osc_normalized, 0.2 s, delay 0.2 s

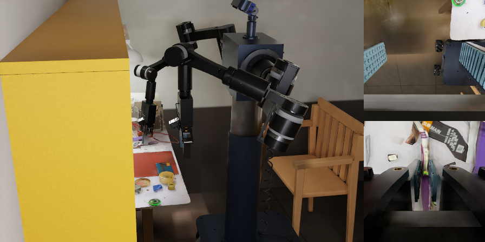R 448 -242 21, 13 4 -99, 35 -94 0, 10. L 325 434 257, 0 1 -100, 1 -100 -1, 84. Camera 479 1775 866, -10 -93 -34, -99 11 0

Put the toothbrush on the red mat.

[-0.016, -0.003, 0.038, 0.000, 0.000, 0.000, 0.89, 0.000, 0.000, 0.000, 0.000, 0.000, 0.000, -1.00]
